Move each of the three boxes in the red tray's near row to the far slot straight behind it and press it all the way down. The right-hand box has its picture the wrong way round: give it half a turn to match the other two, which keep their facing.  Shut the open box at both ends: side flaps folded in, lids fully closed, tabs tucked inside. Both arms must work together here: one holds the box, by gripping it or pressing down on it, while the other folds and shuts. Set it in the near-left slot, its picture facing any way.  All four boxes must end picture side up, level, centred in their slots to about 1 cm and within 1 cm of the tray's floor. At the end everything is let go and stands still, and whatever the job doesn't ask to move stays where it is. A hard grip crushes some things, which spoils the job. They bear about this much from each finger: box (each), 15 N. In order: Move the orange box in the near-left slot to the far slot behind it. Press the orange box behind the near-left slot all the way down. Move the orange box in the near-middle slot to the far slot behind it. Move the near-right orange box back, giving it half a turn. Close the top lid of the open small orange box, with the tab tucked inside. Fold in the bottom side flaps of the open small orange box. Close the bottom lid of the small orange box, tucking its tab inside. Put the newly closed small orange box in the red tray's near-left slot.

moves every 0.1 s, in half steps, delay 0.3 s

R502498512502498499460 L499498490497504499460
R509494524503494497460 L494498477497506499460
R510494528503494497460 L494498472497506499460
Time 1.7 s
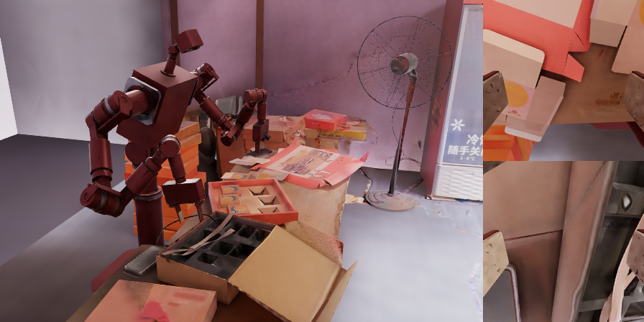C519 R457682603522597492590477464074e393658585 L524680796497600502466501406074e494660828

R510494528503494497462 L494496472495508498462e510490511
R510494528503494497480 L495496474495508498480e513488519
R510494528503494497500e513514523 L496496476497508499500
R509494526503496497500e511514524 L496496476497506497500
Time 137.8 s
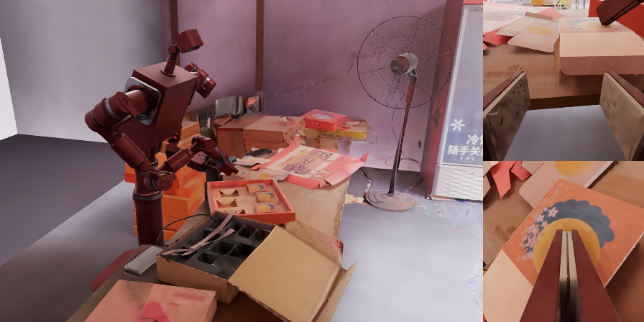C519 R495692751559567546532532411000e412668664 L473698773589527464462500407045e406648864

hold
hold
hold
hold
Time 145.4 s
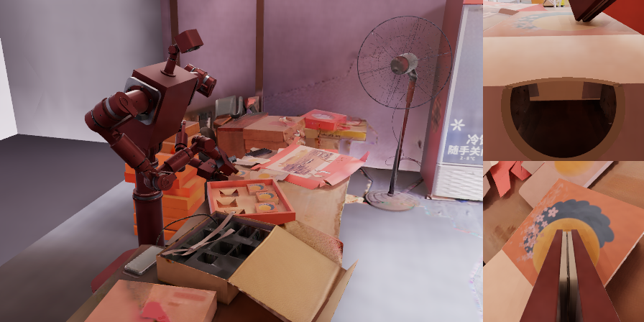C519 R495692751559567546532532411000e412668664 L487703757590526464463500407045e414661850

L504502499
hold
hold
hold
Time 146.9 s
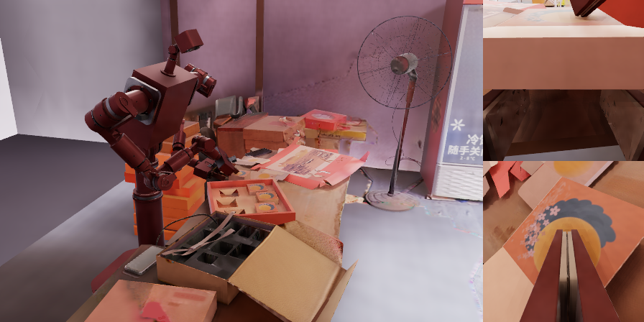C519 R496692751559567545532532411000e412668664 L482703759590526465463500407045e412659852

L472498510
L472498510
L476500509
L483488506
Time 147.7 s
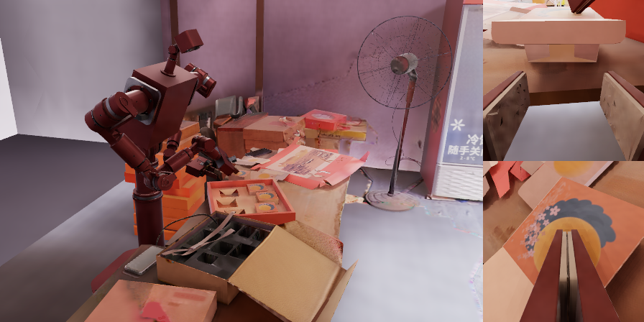C519 R496692751559567545532532411000e412668664 L472701763590526465463500407045e408655855

L508474497
L504486499
L511496496
L523498492
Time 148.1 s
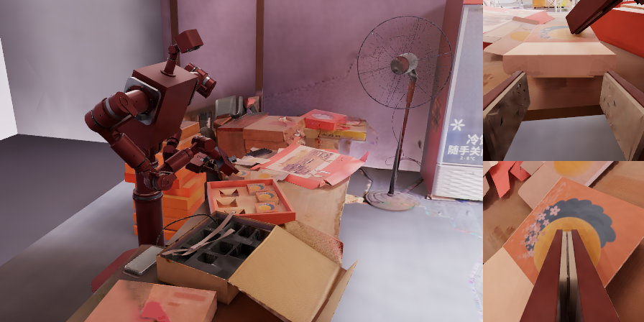C519 R496692751559567545532532411000e412668664 L473695763590526464463500407045e408654856

L517498494
L513498495
L515496495
L513494495
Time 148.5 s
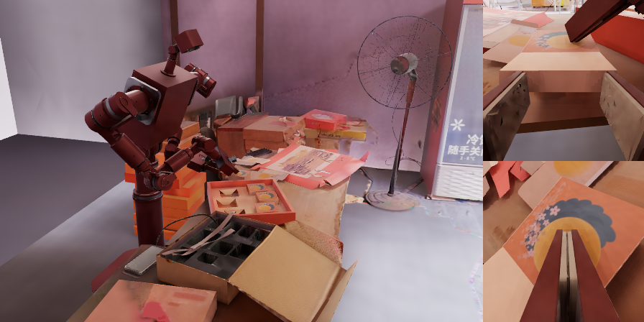C519 R496692751559567545532532411000e412668664 L475694762590526464463500407045e408655856

L511492496
L494490502
L481488507
L485494505
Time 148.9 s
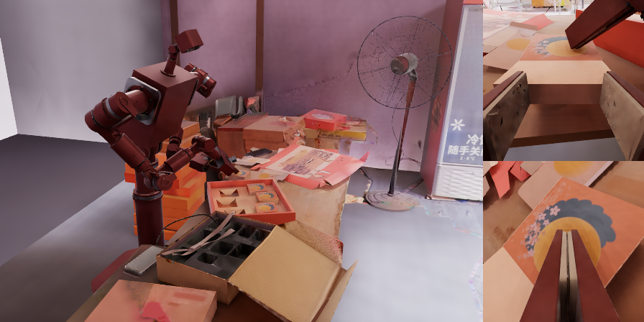C519 R496692751559567545532532411000e412668664 L478693761590526464463500407045e409655856

L491488503
L491478503
L492484503
L508488497e508506497
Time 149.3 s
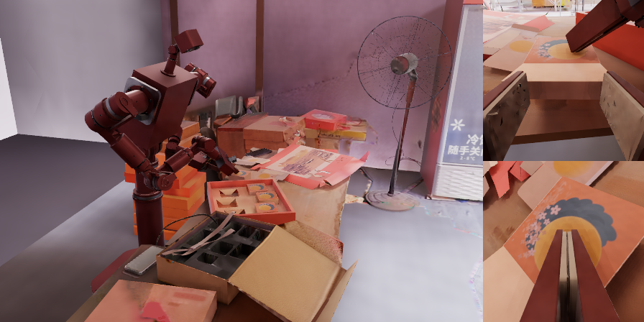C519 R496692751559566545532532411000e412668664 L476691762590526464463500407045e408654856

L519486493e511510494
L524494491
L526502491
L521502493
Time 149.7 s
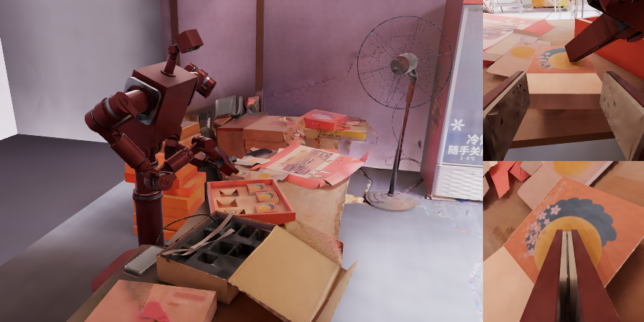C519 R496692751559566545532532411000e412668664 L476688761590526464463500407045e407654857

L509514497
L504524499
L502518499
L502518499
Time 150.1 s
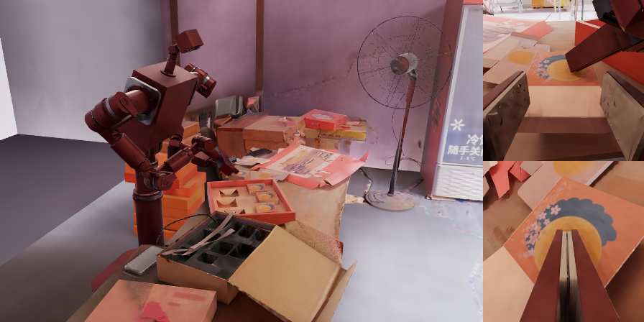C519 R496692751559566545532532411000e412668664 L481688760590526464463500407045e409655856

L500524500
L500516500
L502516499
L504522499
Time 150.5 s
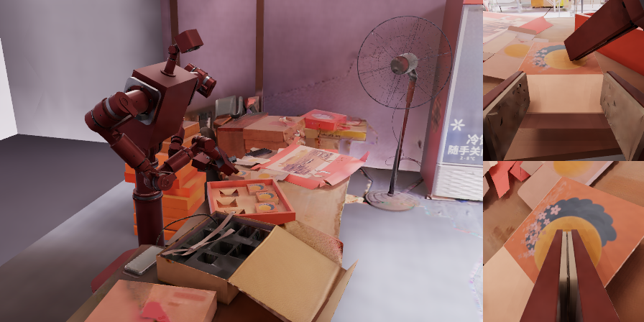C519 R496692751559566545532532411000e412668664 L481692759589526464463500407045e411657855

L504518499
L504516499
L504520499
L504520499e516512492
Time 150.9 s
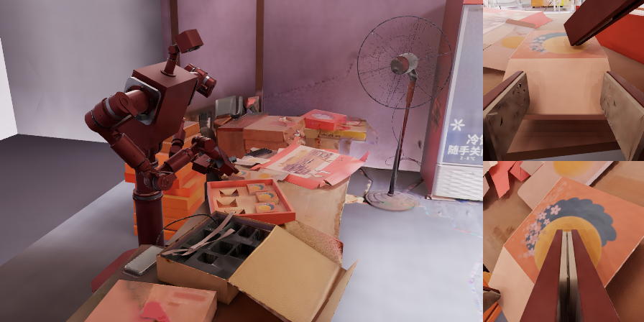C519 R496692751559566545532532411000e412668664 L481696759589526464462500407045e412658854

L506518498e516512492
L506514498
L504514499
L504510499
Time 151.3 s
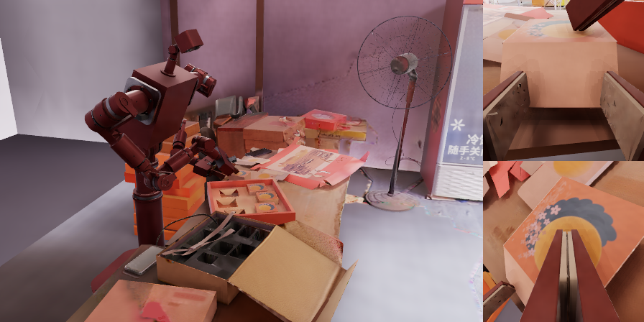C519 R496692751559566545532532411000e412668664 L482700759590526464463500407045e414660853

L508504497
L509502497
L509502497
L508502497
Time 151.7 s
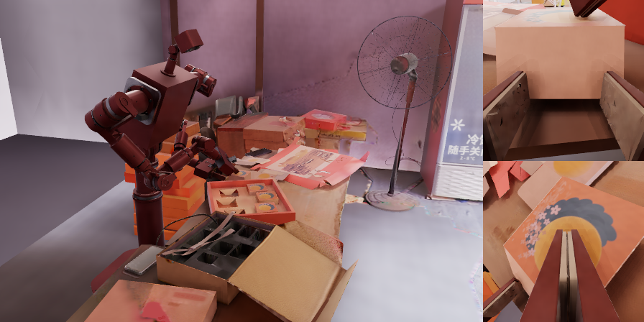C519 R496692751559566545532532411000e412668664 L483703759590526464463501407045e416661852

L508500497
L508500497
L506500498
L506500498
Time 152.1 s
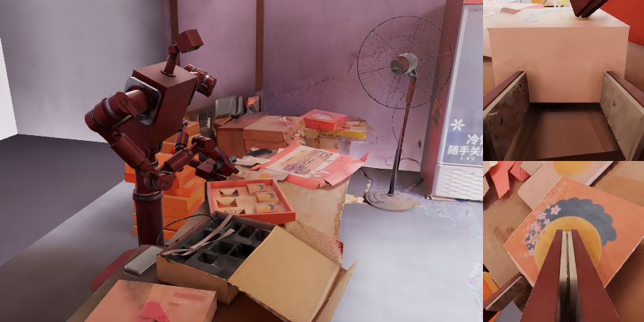C519 R496692751559566545532532411000e412668664 L485703758590526464463500407045e417661852

L506500498
L504500499
L504500499
L504500499
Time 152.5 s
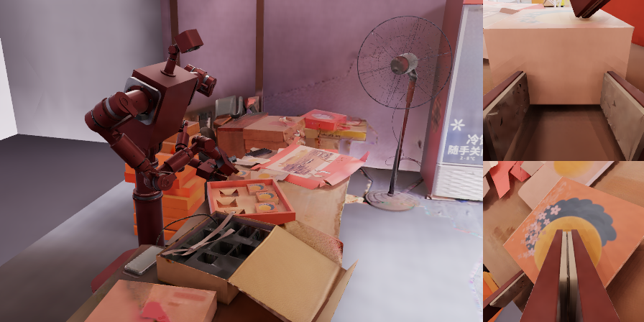C519 R496692751559566545532532411000e412668664 L486703758590526464463500407045e417662851

L504500499
L504500499
L506500498
L504500499
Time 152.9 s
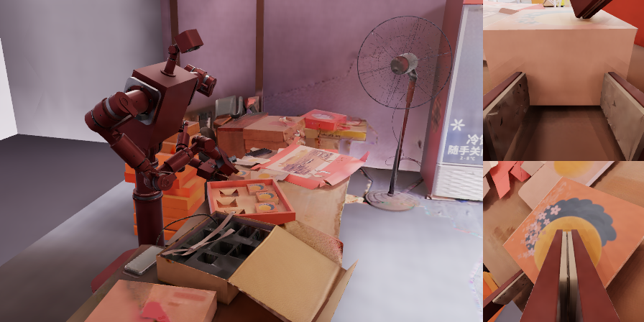C519 R496692751559566545533532411000e412668664 L487703757590526464463500407045e418662851

L504500499
L506500498
L506500498
L504500499
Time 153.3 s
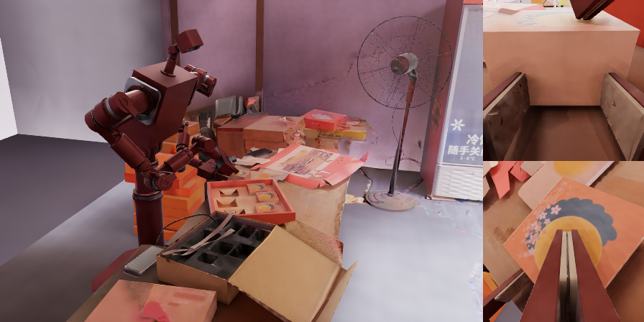C519 R496692751559566545532532411000e412668664 L488703757590526464463500407045e418662851

L502498499
hold
hold
hold
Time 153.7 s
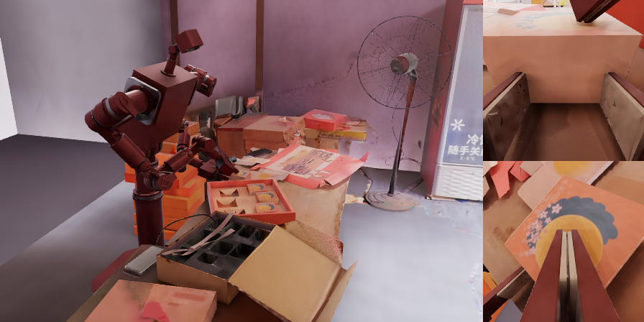C519 R496692751559566545532532411000e412668664 L489703757590526464463500407045e418662851

hold
hold
L502500499
L504500499
L504500499
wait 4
L497496510
L492492520
L487490524
L487490524
L492494513
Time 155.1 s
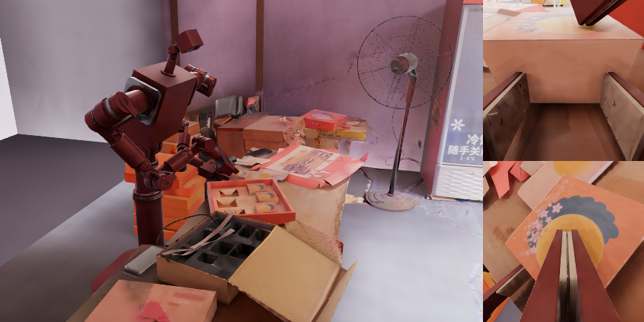C519 R496692751559566545532532411000e412668664 L489702757589527464463500407045e418662852

L502496516
L506496523
L508496527
L508496527
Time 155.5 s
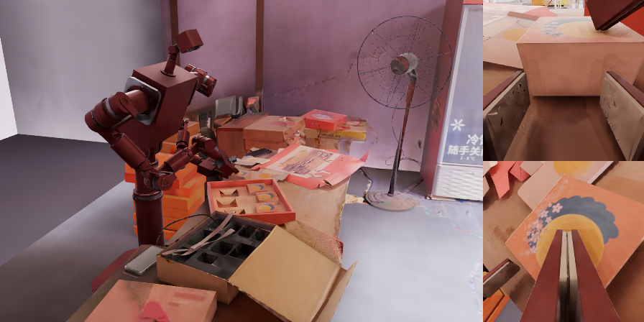C519 R496692751559566545532532411000e412668664 L487701762590527464463501407045e418659856

L506496528
L506496528
L506496523
L512498521
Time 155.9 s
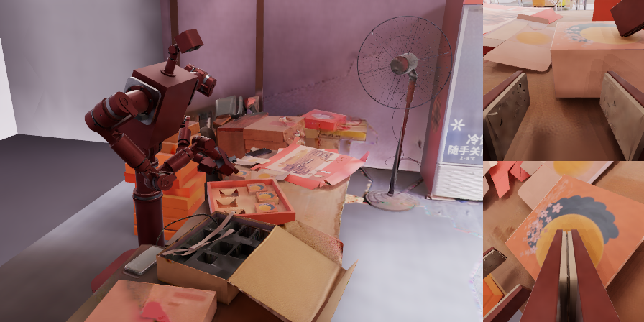C519 R496692751559566545532532411000e412668664 L489699767590526464463500407045e419657860

L516498520
L518496521
L518496521
L518496521e523494517
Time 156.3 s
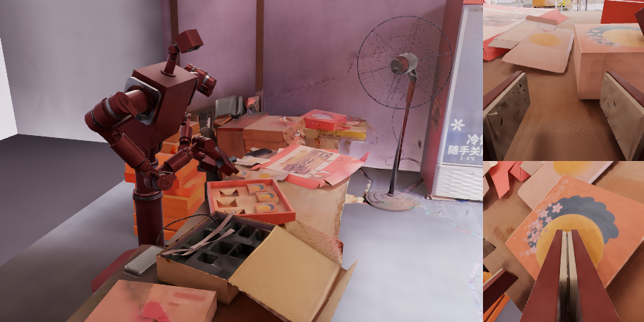C519 R496692751559566545532532411000e412668664 L491699772590526464463501407045e420655865

L518496521e523494517
L518496519
R500496500 L522498509501498504500
R500494500 L528498501503498508500
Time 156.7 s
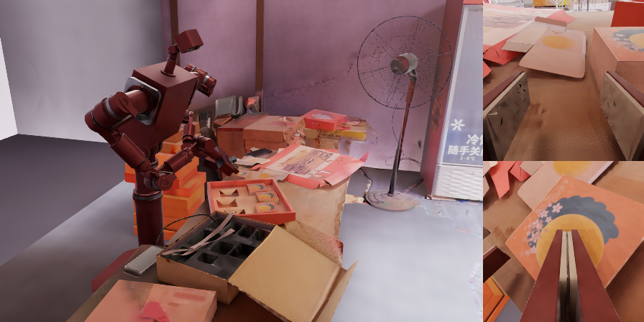C519 R496692751559566545532532411000e412668664 L494698777590526464463501407045e423653869

R500492500 L529496498503500508500
R500492500 L527498499503500508500
R500492500 L527498499503500509500
R500492500 L529496498503500509500
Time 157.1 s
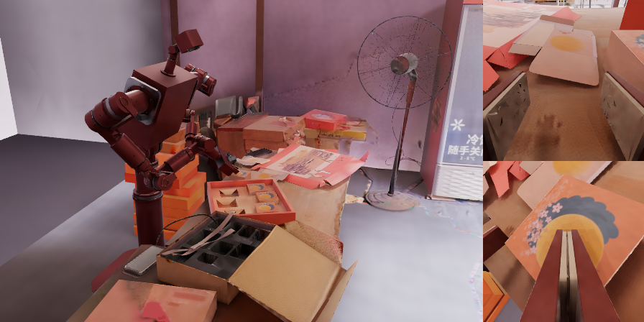C519 R496692751559567545532532411000e412668664 L499697778589530465464500407045e425652870

R502490499 L528498496501500510500
R501490502 L528498496501500510500
R501492502 L518498498
R501496502499496498500 L518496496503498508500
